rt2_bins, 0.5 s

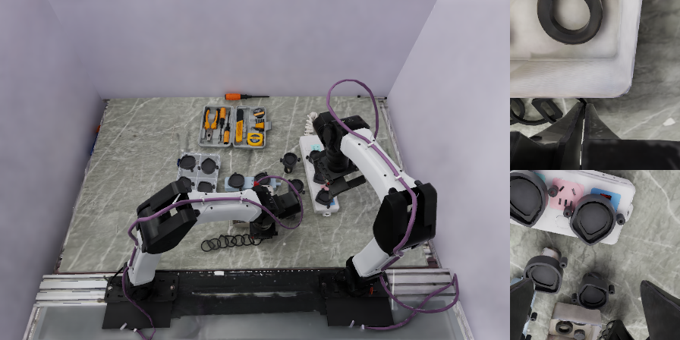R 268 -234 140, 7 -24 -97, -95 -32 1, 88. L 148 -39 16, 24 2 -97, 3 -100 -1, 3. Camera -185 -1 953, 52 -2 -85, -2 -100 1

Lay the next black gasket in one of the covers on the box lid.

0 128 128 128 128 128 128 1 151 149 183 119 127 151 255
